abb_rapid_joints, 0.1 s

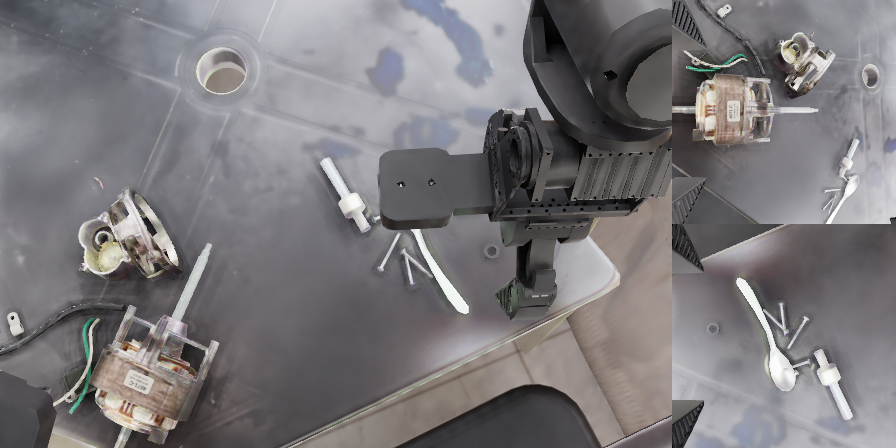R joints -52 -54 69 -126 -95 88 -30, 275 -186 35, 3 3 -100, 93 -36 1, 108. L joints 28 64 9 -153 68 67 12, 256 163 90, 34 -37 -87, -74 -68 0, 108. Camera 155 26 821, 23 -11 -97, -42 -91 0
T_ROB_R: MoveAbsJ [-51.8,-53.5,68.6,-126.2,-94.7,88.2,-30.5], vmax, fine, tool0;
T_ROB_R: g_MoveTo 107.8;
T_ROB_L: MoveAbsJ [27.7,64.2,9.2,-153.2,68.4,67.4,12.2], vmax, fine, tool0;
T_ROB_L: g_MoveTo 107.8;

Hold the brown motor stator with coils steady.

T_ROB_R: MoveAbsJ [-55.0,-52.6,73.1,-125.0,-95.8,87.4,-30.8], vmax, fine, tool0;
T_ROB_L: MoveAbsJ [27.6,64.3,9.1,-153.2,68.7,67.2,12.5], vmax, fine, tool0;
